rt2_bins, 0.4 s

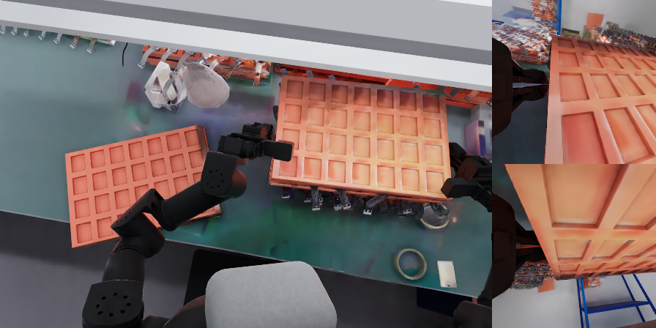R 600 -519 209, 77 28 -57, 59 3 81, 0. L 564 15 203, 55 -33 -77, -82 -3 -57, 0. Camera 166 32 1125, 29 5 -96, 16 -99 0

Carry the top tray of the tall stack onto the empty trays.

0 129 134 129 127 159 131 255 127 121 129 128 128 128 255
